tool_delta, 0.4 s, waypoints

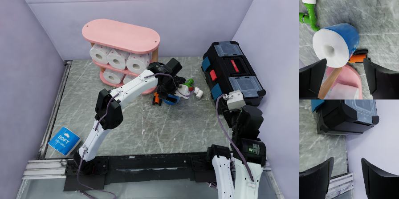R 400 631 324, 39 43 81, 79 -61 -6, 55. L 116 724 506, 45 88 15, -41 35 -84, 76. Camera 860, 0 85 53, 100 -1 0

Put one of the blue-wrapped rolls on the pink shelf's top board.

R500500500 L499502503499501501499
